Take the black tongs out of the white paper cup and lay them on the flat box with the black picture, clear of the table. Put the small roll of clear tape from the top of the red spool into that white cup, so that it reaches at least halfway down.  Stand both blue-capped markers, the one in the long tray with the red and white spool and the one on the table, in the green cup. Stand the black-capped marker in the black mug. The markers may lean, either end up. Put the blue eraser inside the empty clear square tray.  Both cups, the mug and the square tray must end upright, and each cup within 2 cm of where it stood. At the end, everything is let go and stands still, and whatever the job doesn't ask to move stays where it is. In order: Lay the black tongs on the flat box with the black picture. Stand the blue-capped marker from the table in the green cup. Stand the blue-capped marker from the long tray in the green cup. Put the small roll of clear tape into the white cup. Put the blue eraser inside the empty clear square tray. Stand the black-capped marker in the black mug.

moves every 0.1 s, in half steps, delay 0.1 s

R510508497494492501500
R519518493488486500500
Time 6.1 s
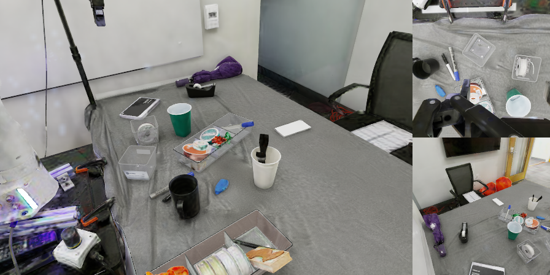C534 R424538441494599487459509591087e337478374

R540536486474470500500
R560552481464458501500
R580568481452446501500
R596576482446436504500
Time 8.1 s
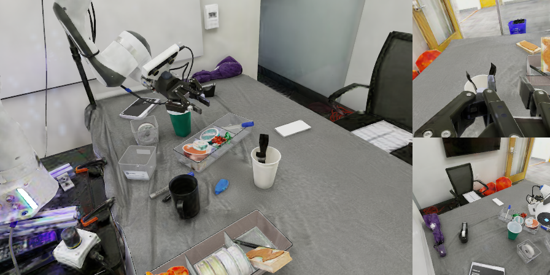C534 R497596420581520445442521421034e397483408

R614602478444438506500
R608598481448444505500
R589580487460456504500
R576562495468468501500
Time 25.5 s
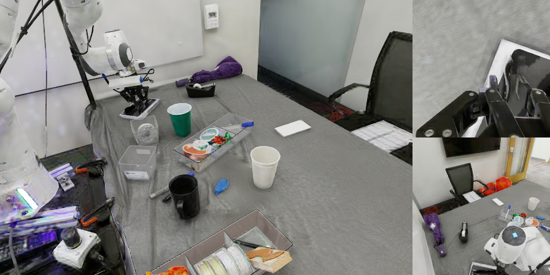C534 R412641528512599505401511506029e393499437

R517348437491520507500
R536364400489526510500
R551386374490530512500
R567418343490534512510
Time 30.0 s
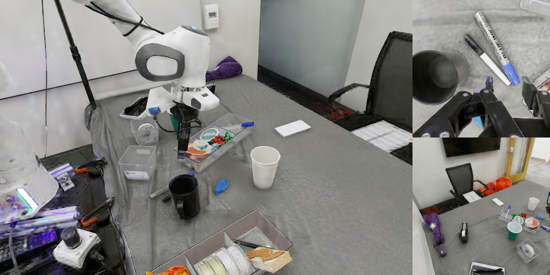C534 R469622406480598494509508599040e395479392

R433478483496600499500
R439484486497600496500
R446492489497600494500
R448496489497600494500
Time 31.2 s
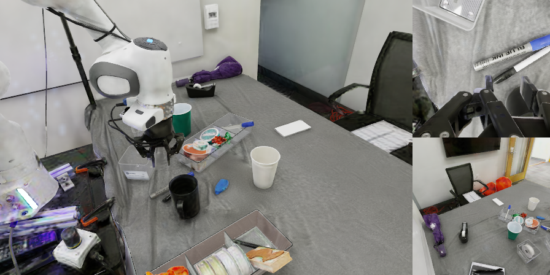C534 R457626399491599506599509510040e384475388

R456522490497600494500
R458522490497600492500
R458524490497600492500
R458526492497598494500
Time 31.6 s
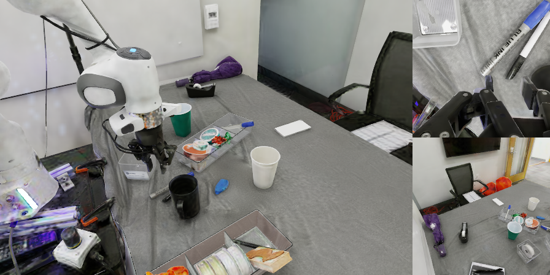C534 R454631396499600506591503458040e384475388

R460528491497592496500
R466530491497584496500
R470528490497568496500
R475524491498554498500
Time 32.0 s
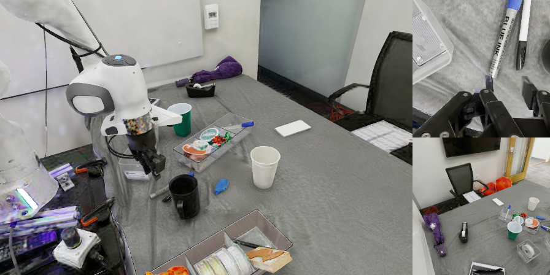C534 R451634395503600504571501429040e385476388

R479516495498536500500
R483510496498522500500
R486506498500514500500
R487504496500510500500
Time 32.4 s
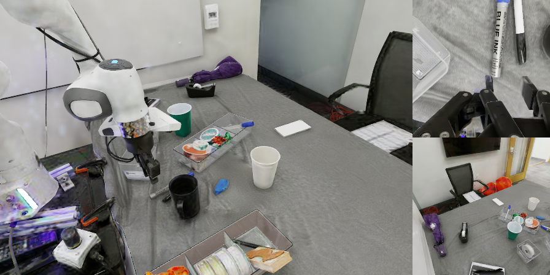C534 R450636395504600503562500421040e387476388

R485504496500508500500
R485504496500508502500
R487504496500506502500
R492502497
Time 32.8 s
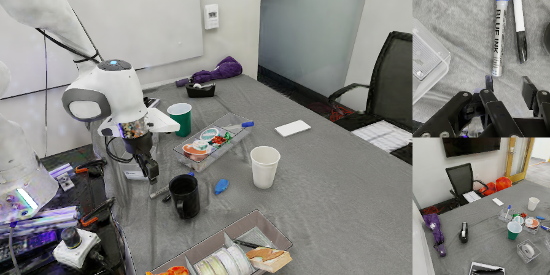C534 R449636395504600503559500420040e387476388

hold
hold
hold
R501498504
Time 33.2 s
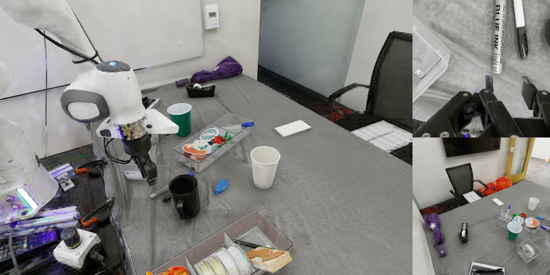C534 R448637394503600503559500419040e387476388

R501498504
R501498504
hold
hold
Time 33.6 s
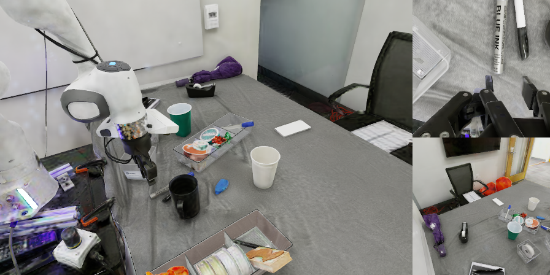C534 R448637394503600503559500419040e387476388

hold
hold
R502514500
R502532502
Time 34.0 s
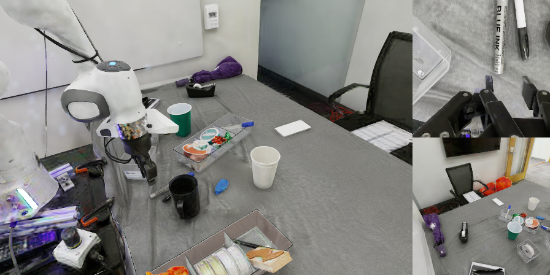C534 R448637394504600503558500418040e388476389

R501558504
R499580506
R501588504498494502500
R506588501498494502500
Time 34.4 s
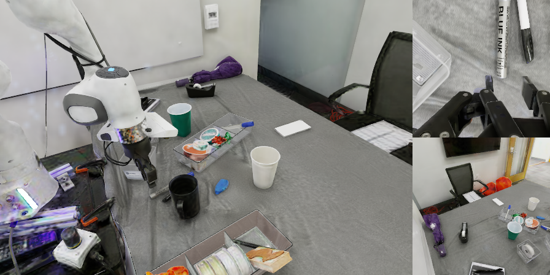C534 R447644395505600503557499418040e397480391

R510574501
R512562502
R513548504
R513538504
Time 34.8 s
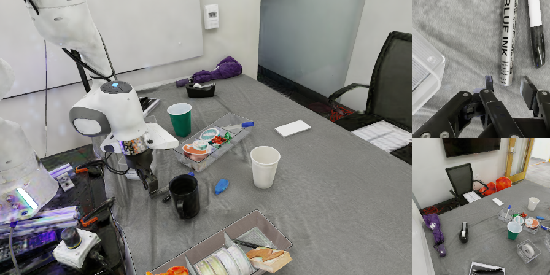C534 R447651395505600502557499418040e406485392

R511528505
R509520505
R509514505
R509512505
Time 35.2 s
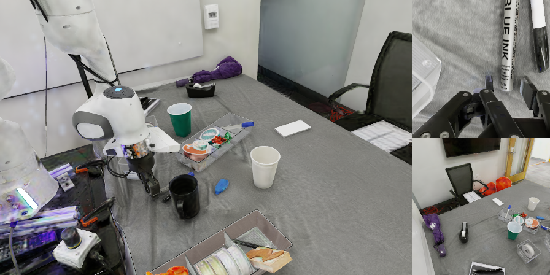C534 R448653395505600501557499418040e409487391

R507510505504496501460
R507510505502496502460
R507510503502496502462
R504508501502498502472
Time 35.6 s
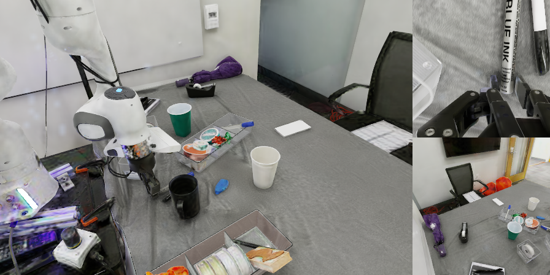C534 R448654395504600503559499419016e410487391

R501506504502498502482
R500506502500500502486
R498506502500500502486
R498506502500500502486
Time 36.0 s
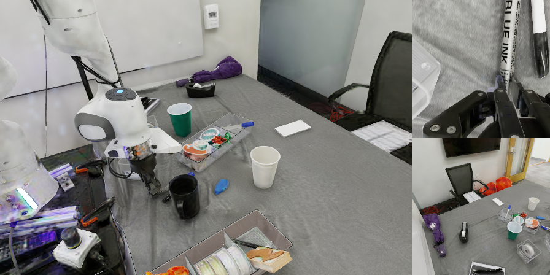C534 R449654395504600503559500419014e409487390

R498506502
R498506502
R498506502
R498506502
R498504502
R498502502
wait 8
R494488503
R491474505
R483446508
R475418510
R468384515
R460360518500496500490
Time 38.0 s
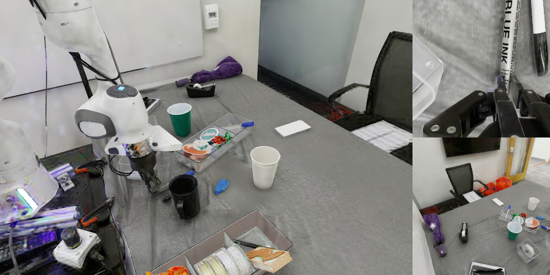C534 R449649395503600502559500420014e402483390

R461340538501488506490
R461330552502478512490
R472324559502470516490
R484324561500466516490
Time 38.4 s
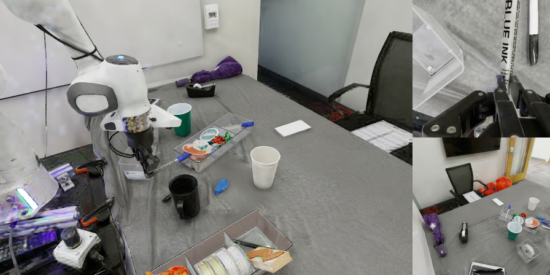C534 R447629401496600502568504427014e380475387

R495328561499462518490
R498336561497456521490
R505344564491452521490
R510352567485448522490
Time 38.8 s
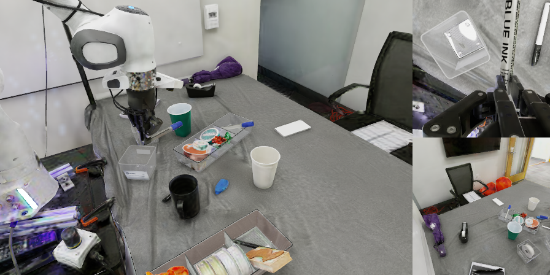C534 R448603413485599499582512445014e364472382

R517368576475446522490
R524380581465442523490
R530408585454444519490
R539432587446444518490
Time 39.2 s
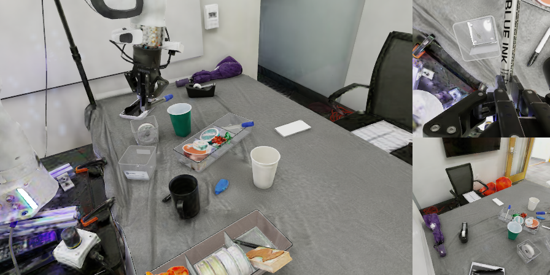C534 R450586425479596483593514466014e367473386

R547460588439448513490
R551476588437450509490
R557488587434454503490
R557492589431458500490
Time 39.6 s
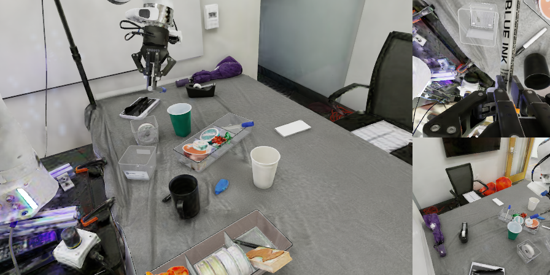C534 R454582441484584449599515494014e382477402

R560492593430460494490
R563490600430462490490
R564492608431466482490
R565492614432470473490
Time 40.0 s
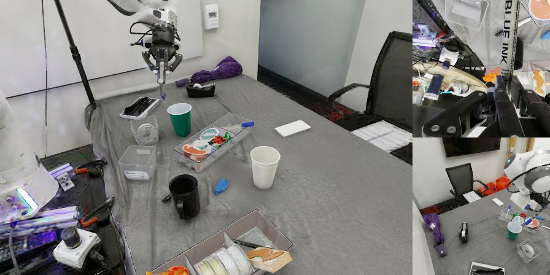C534 R459583453498567426598515511014e393487419

R562498610441478466490
R557504605448486463490
R547508578465494467490
R540508553476500471490
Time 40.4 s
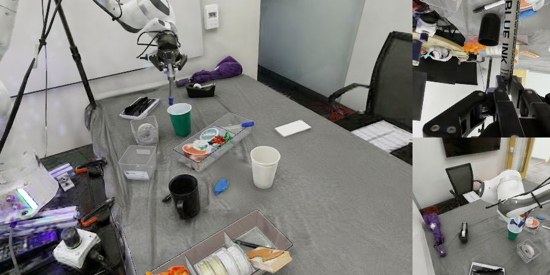C534 R465587468514545412597509521014e400503437

R532494528484502476490
R526476512491504479490
R519462505494502483490
R515456504496502482490
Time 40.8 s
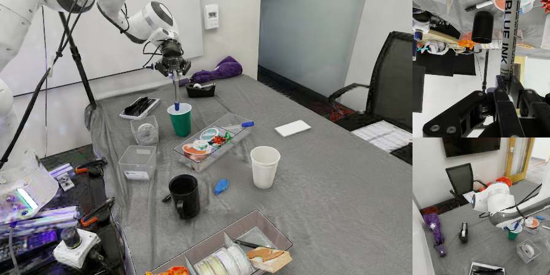C534 R467592471515541410598507519014e402512444

R512458502496500484490
R510460501494500485490
R508468501494498487490
R504480499497498490490
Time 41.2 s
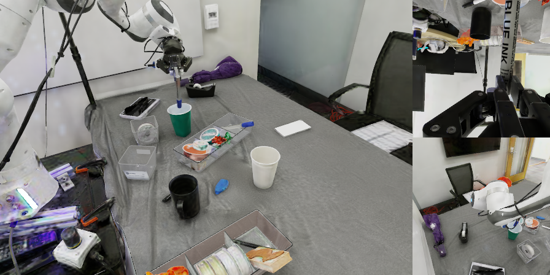C534 R469588472517538409598502519014e401512444

R502490498
R501494496
R501496494
R499498494
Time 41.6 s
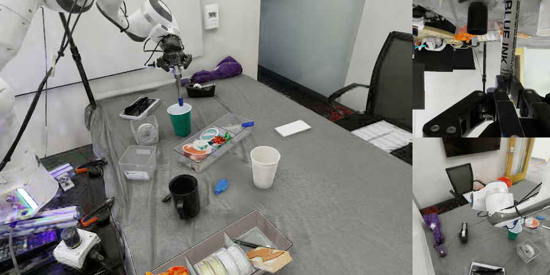C534 R469587472518537409598500519014e400512445

R497498496
R497498496
R497500496
R497500496
R497502496
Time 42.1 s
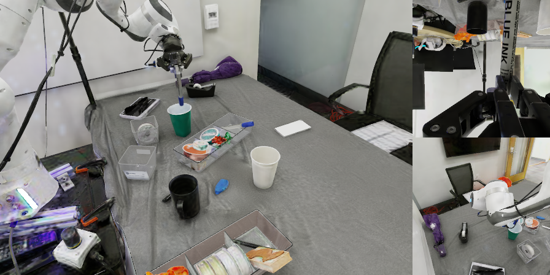C534 R469586472518537409598500519014e400512444

R498504498
hold
hold
hold
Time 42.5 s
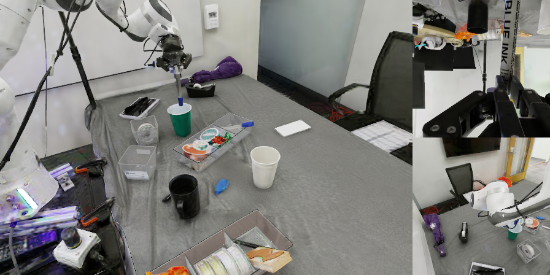C534 R469586471518537409598500519014e400511444

hold
hold
hold
hold
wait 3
